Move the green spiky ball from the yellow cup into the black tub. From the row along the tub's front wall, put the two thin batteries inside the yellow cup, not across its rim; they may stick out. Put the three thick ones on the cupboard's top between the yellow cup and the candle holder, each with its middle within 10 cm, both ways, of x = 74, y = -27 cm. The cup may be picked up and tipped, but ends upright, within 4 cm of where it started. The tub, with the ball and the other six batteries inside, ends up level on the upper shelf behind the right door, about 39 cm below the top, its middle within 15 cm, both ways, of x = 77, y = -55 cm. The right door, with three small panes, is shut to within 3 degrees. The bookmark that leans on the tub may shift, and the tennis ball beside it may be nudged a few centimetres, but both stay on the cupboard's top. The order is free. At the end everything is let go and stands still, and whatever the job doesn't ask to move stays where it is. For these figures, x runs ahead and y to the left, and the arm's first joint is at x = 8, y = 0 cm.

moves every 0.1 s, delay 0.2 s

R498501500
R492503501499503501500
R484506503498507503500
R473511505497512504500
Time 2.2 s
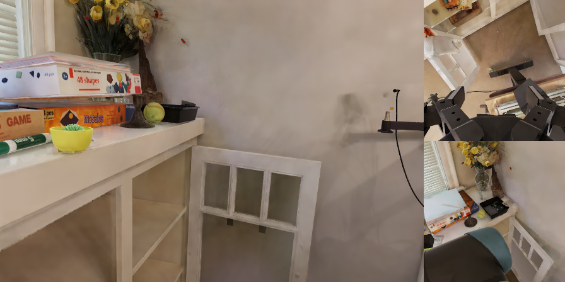C510 R531451331500600500567500574085

R461516508495517506500
R450521511493522508500
R441527513491527509500
R432532516490531510500
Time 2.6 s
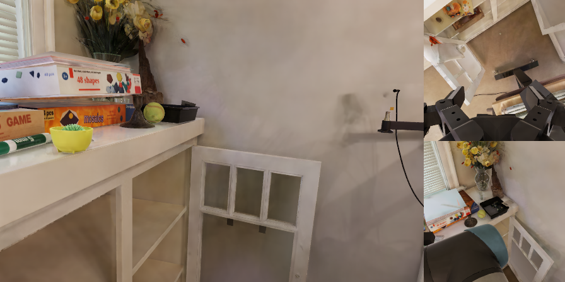C510 R522454333495600497576506565085

R426537518488535511500
R421541520485538512500
R419545522483540512500
R418548523481542512500
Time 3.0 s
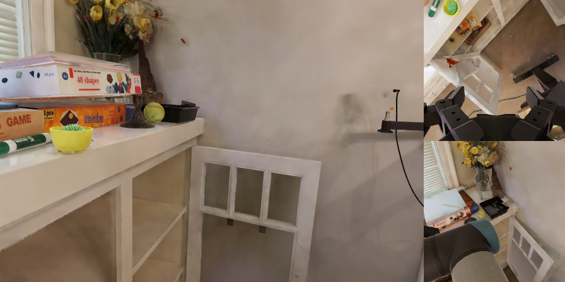C510 R507460337485599492588517544085

R419550525478543512500
R421552525476543512500
R424554526474543511500
R429555525472542511500
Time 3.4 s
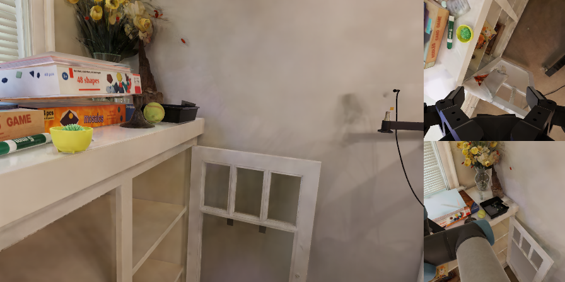C510 R487471342470594484595531508085

R435555524471541510500
R442555523470540509500
R450553521469538509500
R457552519468536508500
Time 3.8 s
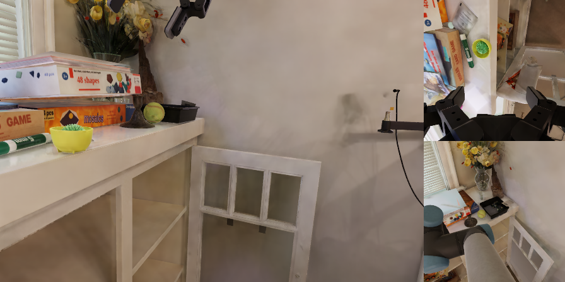C510 R469483348455586477587537468085

R464549516468533507500
R471547514468530506500
R478543511469527505500
R484540508470524505500
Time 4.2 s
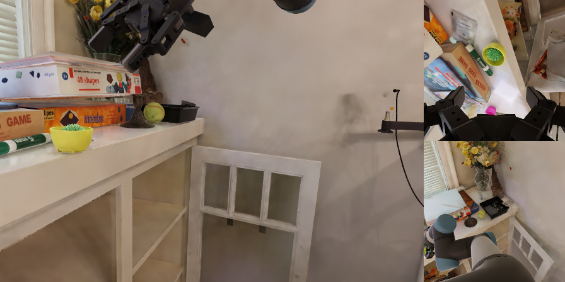C510 R458494353441575471570530435085

R489536506472521504500
R494532504475518503500
R497528502477515503500
R499524501481512502500
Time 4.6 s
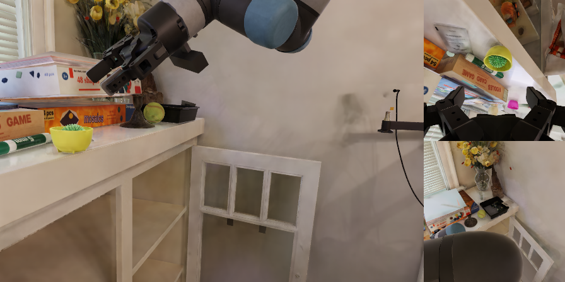C510 R453503355432565467555515418085

R501519500484509501500
R502515499488507501500
R502510499492504500500
R502507499495503500500
